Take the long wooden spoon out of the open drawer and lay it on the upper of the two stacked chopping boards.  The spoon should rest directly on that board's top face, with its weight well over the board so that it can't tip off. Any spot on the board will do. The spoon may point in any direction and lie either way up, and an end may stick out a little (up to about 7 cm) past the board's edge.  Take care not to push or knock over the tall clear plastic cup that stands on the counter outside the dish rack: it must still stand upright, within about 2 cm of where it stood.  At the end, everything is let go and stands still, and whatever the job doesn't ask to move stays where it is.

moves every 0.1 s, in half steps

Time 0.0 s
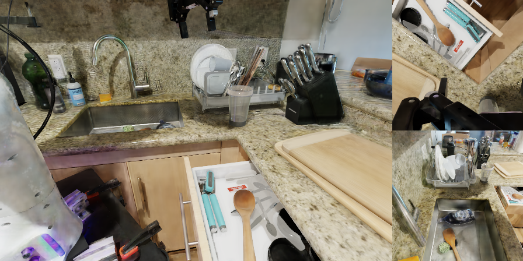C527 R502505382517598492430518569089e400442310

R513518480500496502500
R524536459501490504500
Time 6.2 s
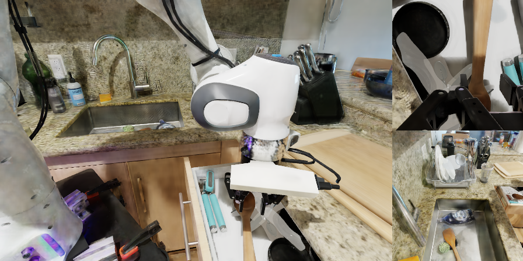C527 R532600332500600502402500520046e451451336

R489594494
R495586495
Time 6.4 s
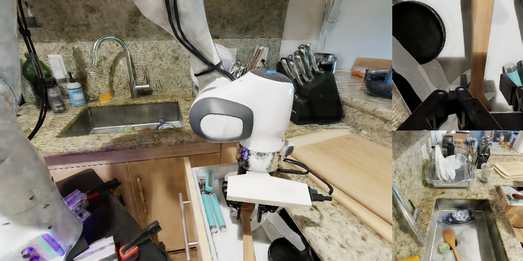C527 R531606331500600501402500520046e455454338

R499578496
R505568497
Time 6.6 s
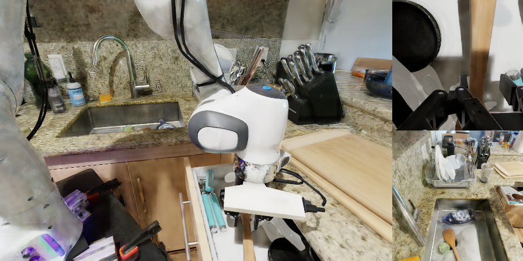C527 R530612331500600501402500520046e459458339

R508546497
R508528499
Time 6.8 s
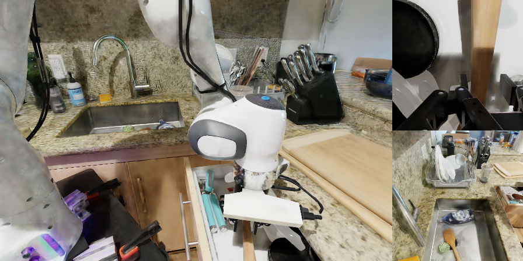C527 R530616331499600500402499520046e462460340

R508512499
R508504501
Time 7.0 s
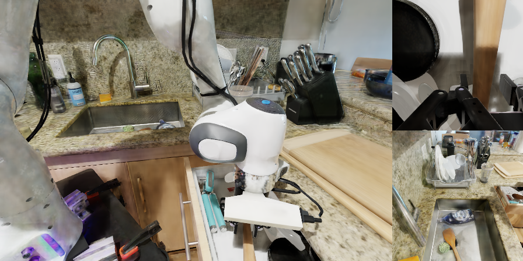C527 R531618331499600500402499520046e463461340

R506498501500498500460
R504496501500498500460
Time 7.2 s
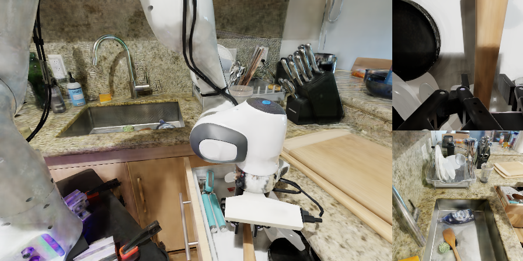C527 R531618331499600500402499520039e464461340

R502494500500498500460
R502494500500498500466
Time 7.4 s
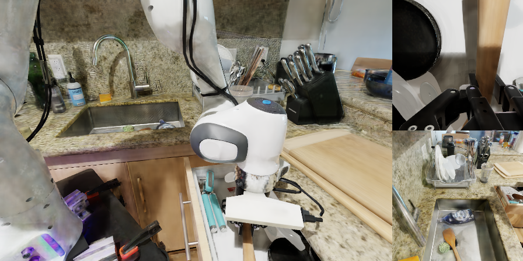C527 R531618331500600500402500519023e464461340

R500492500500498500476
R500492500500500500478
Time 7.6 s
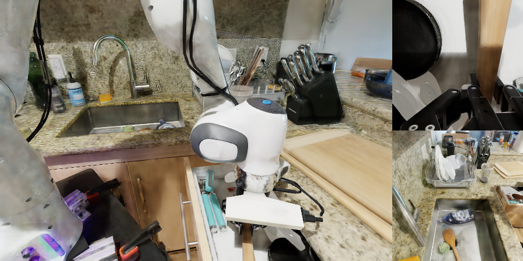C527 R531618331500600500402500519022e464461340

R500476500500500500478
R500460500500500500478
R500422500
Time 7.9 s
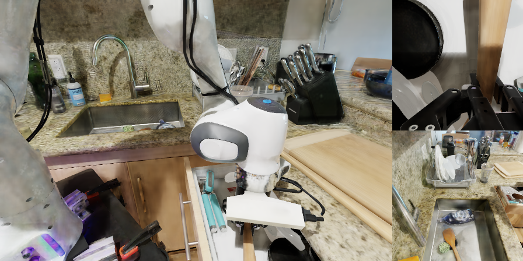C527 R532617331500600500402500519022e464461340

R496386499
R492350503
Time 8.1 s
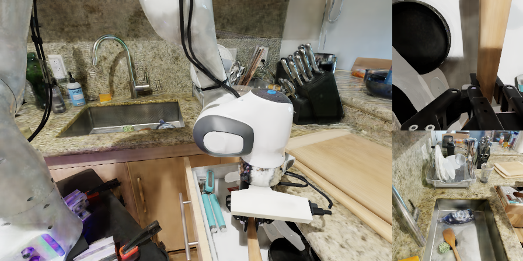C527 R534611330501600499402501518022e460458339

R483328508
R473366508
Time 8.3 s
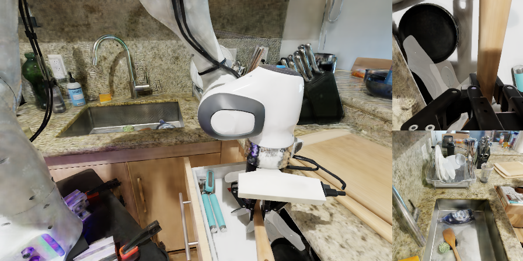C527 R536600330501600499402501518022e453453337

R463412507
R461456504
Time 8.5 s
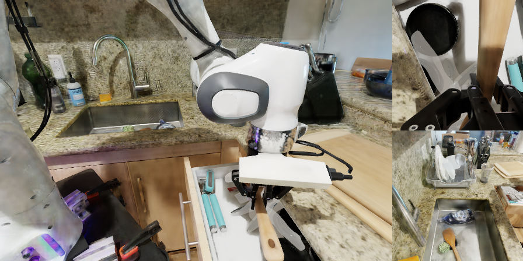C527 R536594331501600501402501518022e448450334

R464482501
R468494499
